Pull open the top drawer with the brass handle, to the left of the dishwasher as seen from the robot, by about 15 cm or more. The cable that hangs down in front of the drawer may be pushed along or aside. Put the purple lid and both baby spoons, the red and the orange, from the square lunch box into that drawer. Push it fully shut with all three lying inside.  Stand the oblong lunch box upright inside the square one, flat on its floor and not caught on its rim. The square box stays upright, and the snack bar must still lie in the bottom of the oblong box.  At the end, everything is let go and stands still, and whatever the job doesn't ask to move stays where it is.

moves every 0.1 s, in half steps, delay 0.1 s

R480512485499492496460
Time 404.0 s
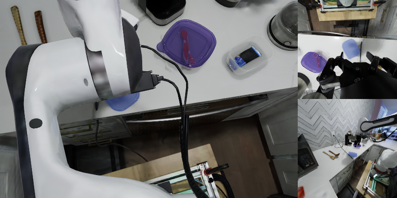C574 R474647305498600497403498478088e507564192

R459522470501484492460
R424542444502468482460
R398556425504456475464
R385564412507448471474
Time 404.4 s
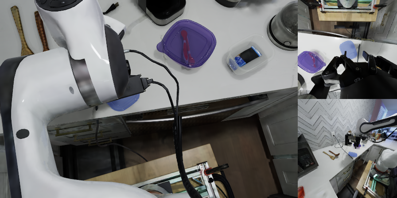C574 R465652299504600496406503465055e507564192

R383568406508446470483
R384568408510446469493
R386568411510446469500
R384574418509446467500
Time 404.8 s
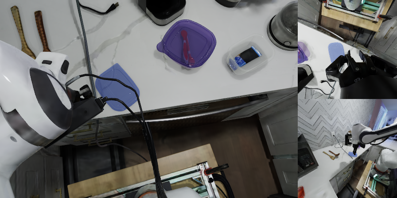C574 R446662283520598502422517440038e505563192

R383580423510444466500
R385594437512444465500
R386604448514444464500
R393618465517446461500
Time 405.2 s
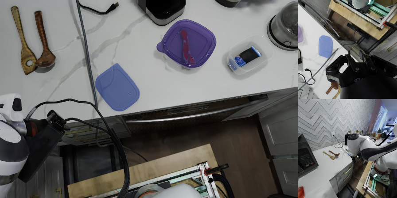C574 R432675272535592518447535422038e498562200

R398630476518448460500
R407644492522450462500
R415656504524454464500
R432662518525460466500
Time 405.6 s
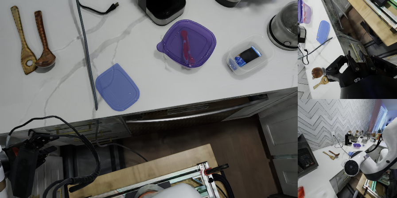C574 R421692269544578544482556419038e481563221

R441664524526464464500
R451648524525472470500
R460630523525476473500
R469584519517486483500
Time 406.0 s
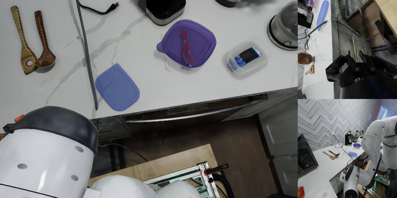C574 R416714272545565562507566425038e462575245

R476542514513494491500
R480508514509498496500
R481486515509500499500
R485482513507500500500
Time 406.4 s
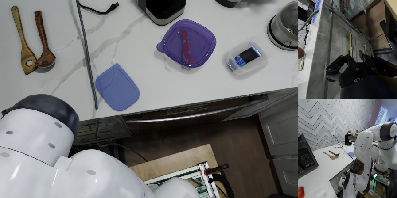C574 R414721273546561564511568427038e453584251

R488484511507500500500
R493488507
R496492505
R500496503
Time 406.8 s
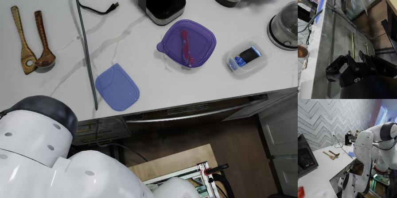C574 R413719274546559566512570429038e452584251

hold
hold
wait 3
R502516510
R501534522
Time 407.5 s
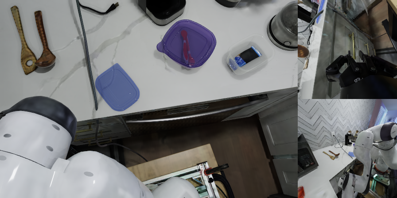C574 R413719275546559566512570430038e452585251

R507548531
R509564533
R512568531
R514564527494500502500
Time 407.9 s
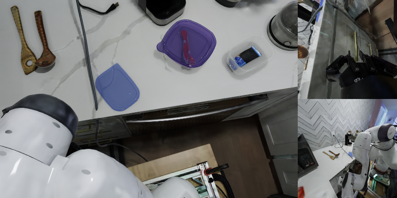C574 R415724281546557568513572431038e451587253

R509550516494500502500
R502536503494502502500
R498524497492502503500
R495520496493502505500
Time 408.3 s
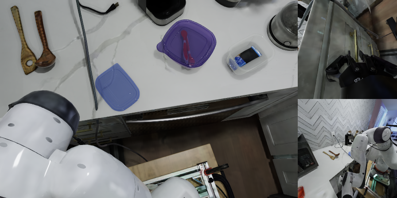C574 R417728283547557568513571431038e450589255

R495518496495500503500
R497518495495500503500
R499516496
R500514497
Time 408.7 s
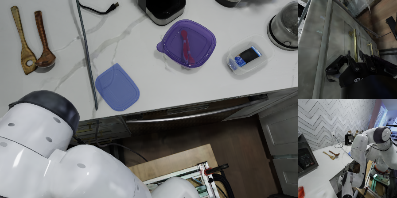C574 R416729283546558567512571431038e450589255

R502510499
R500506500
hold
hold
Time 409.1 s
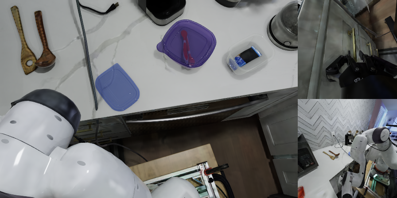C574 R416730283546559566512570430038e450590256

hold
hold
hold
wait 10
R500498500500500500462
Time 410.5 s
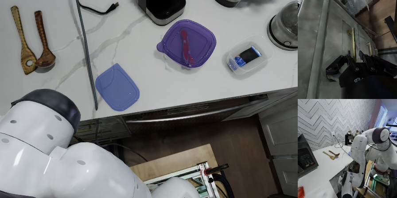C574 R416730283545559566512570430038e449590256

R500500500500500500462
R500500500500500500465
R500500500500500500475
R504500475500500500485
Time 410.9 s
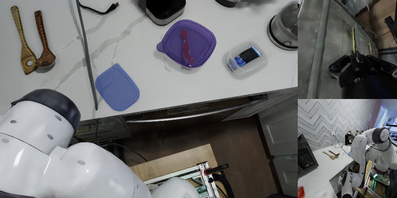C574 R416730283545559567512570430013e449590256

R508502448500500500488
R515502416500500500488
R520502389500500500488
R522502367
